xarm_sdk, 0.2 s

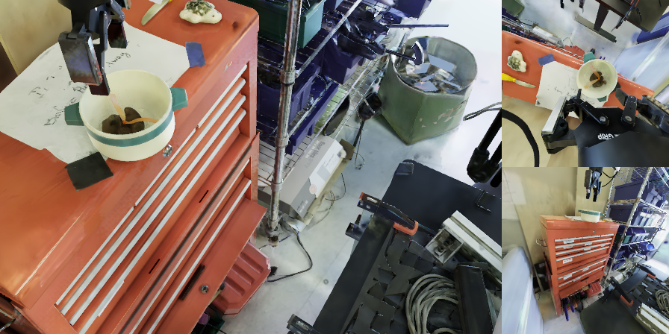R 672 95 116, 2 0 -100, -47 88 -1, 77. Camera 267 393 544, 33 -50 -80, -84 -55 0
arm.set_servo_cartesian([672.3, 95.2, 115.9, -179.4, 1.0, -152.2])
arm.set_gripper_position(789)

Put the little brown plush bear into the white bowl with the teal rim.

arm.set_servo_cartesian([663.6, 97.8, 125.9, -179.9, -0.1, -152.1])
arm.set_gripper_position(850)
